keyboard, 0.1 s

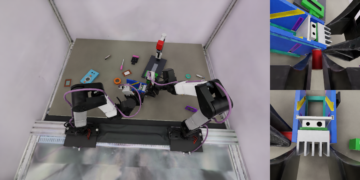R 92 818 454, -82 53 21, 28 5 96, 50. L 54 807 415, 44 22 87, 75 -62 -22, 19. Camera 869, 1 87 49, 100 -2 0

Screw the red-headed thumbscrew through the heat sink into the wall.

R> d1 x14 L> d1 i2 j5 x5
